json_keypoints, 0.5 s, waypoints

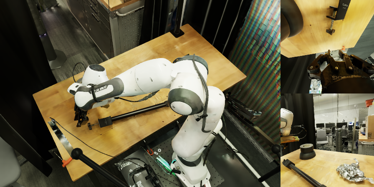R 375 434 120, -9 47 -88, -99 4 13, 38. Camera -265 427 1210, 49 -27 -83, -47 -88 0
{"arm": {"points": [386.5, 377.1, 224.9, 403.9, 432.5, 115.9, 346.5, 434.5, 123.2]}}

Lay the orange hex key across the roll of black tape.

{"arm": {"points": [295.1, 438.9, 135.0, 294.2, 525.1, 46.6, 240.0, 505.3, 46.7]}}
